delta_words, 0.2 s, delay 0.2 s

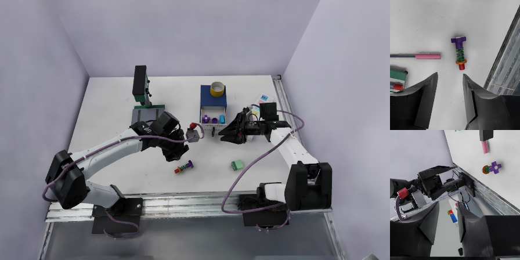R 119 749 419, -90 38 21, 32 91 -26, 30. L -67 816 369, 53 84 14, 30 -3 -95, 43. Camera 954, 1 86 51, 100 -1 0

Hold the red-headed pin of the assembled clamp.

R right 0 tipaway 0 close 1 L left 22 down 39 near 30 tipaway 1 ccw 7 tipleft 2 close 1
